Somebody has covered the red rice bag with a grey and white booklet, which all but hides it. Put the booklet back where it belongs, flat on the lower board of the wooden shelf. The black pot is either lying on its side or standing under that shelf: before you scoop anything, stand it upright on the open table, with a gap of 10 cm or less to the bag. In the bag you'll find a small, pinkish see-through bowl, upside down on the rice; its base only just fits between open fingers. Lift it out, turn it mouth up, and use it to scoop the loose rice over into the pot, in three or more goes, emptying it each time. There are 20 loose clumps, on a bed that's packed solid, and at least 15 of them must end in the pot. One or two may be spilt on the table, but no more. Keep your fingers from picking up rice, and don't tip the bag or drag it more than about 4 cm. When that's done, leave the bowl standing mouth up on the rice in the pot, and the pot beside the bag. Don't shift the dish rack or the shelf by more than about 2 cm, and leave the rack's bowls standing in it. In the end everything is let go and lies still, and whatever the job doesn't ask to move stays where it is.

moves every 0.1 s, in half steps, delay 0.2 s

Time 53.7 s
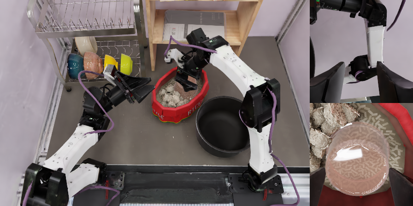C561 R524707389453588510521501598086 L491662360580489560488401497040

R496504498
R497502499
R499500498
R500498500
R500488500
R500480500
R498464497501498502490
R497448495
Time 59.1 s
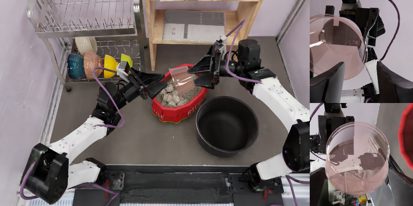C561 R524669370405521524524597510085 L502662364579489560488401497040

R500504500
hold
hold
hold
hold
L512496505500498500500
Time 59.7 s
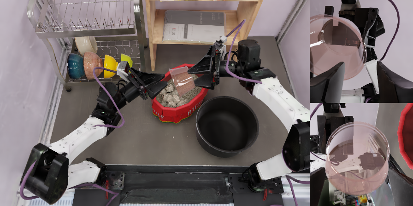C561 R524669370405521524524597509085 L502662364579489560488401497040

L525490511500494500500
L539490514
L546496522498494501500
L541508527498494504500
L534512526498494504500
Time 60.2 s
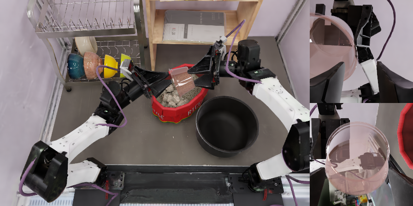C561 R524670370405522524524597508085 L508658364580487559487401496040

L528508523499494503500
L522506517500494504500
L520504514
L518504510502498503500
L518510510
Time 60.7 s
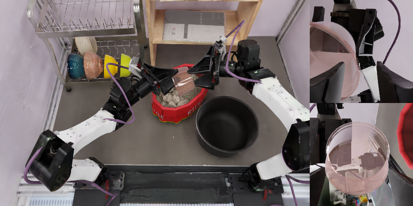C561 R524670370405522524524597508085 L514658366579488560487401498040

L519516512
L517514509
L511510507
L504506507
L502506508
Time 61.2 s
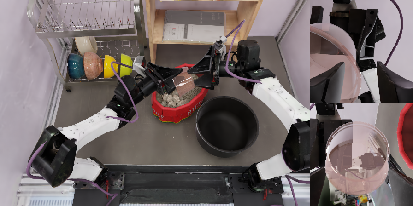C561 R524670370405522524524597508085 L517659367580489559487401499040

L500506507
L501508506
L501508506
L501508506
L500504504
